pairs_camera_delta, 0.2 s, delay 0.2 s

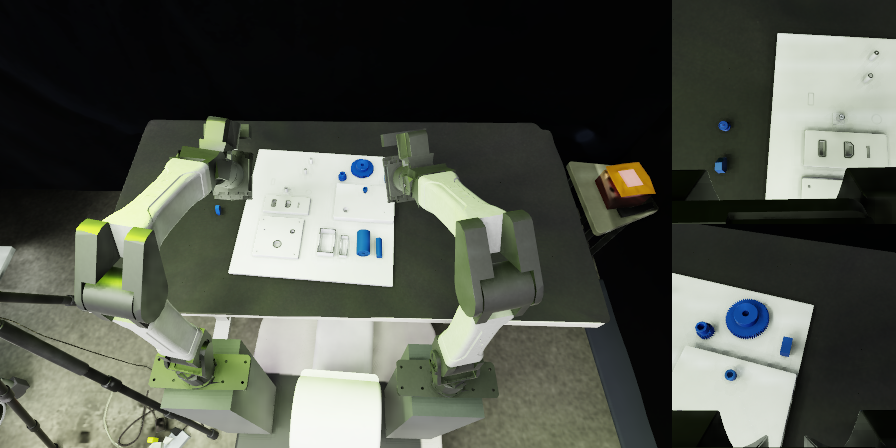R 148 -69 974, -9 -16 98, 99 -15 7, 29. L -218 -61 938, 2 -3 100, 100 2 -2, 31. Camera 878, -1 -52 -85

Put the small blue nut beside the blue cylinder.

R: position x=-44 y=-10 z=+19 rotation rx=-2.5 ry=-3.0 rz=-4.4 grip=-1 | L: position x=+0 y=+0 z=+0 rotation rx=-0.1 ry=+0.1 rz=+0.1 grip=-1
